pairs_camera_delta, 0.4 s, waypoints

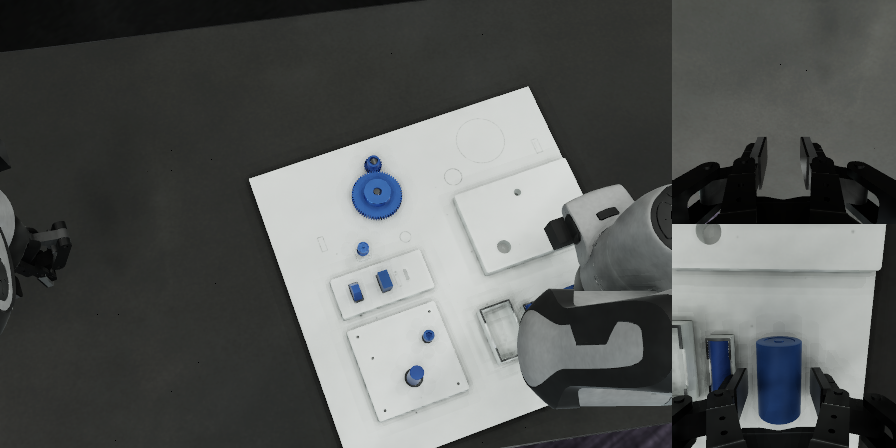R 283 100 989, 0 31 95, 94 -33 11, 46. L -309 54 853, 0 32 95, 94 -33 11, 26. Camera 1007, 0 -32 -95

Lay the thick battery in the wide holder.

R: position x=+0 y=+0 z=+1 grip=-40 | L: position x=+0 y=+0 z=+0 grip=+1
